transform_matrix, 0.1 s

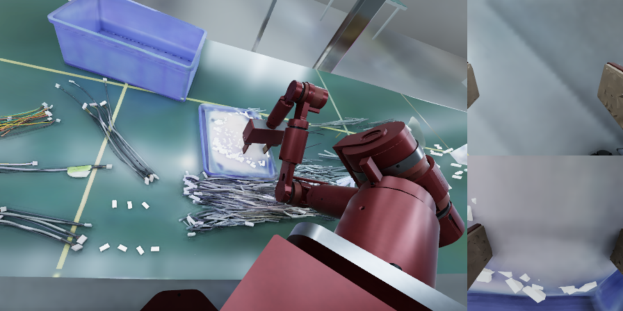R 369 -625 52, 0 0 -100, -62 -78 0, 74. L 518 407 -151, 52 0 -85, -1 -100 -1, 74. Base. Head -52 62. Camera 249 -56 654, 20 -61 -77, -72 -62 31
right matrix: 0.781 -0.624 0.004 0.369 -0.624 -0.781 0.002 -0.625 0.002 -0.004 -1.000 0.052; gripper: 0.074
left matrix: 0.853 -0.006 0.522 0.518 -0.009 -1.000 0.004 0.407 0.522 -0.008 -0.853 -0.151; gripper: 0.074
base: 0.000 0.000 0.000
head: -0.909 1.082

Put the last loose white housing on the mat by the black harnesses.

right matrix: 0.781 -0.625 0.004 0.369 -0.625 -0.781 0.002 -0.624 0.002 -0.004 -1.000 0.052; gripper: 0.034
left matrix: 0.853 -0.005 0.521 0.518 -0.008 -1.000 0.004 0.407 0.521 -0.008 -0.853 -0.151
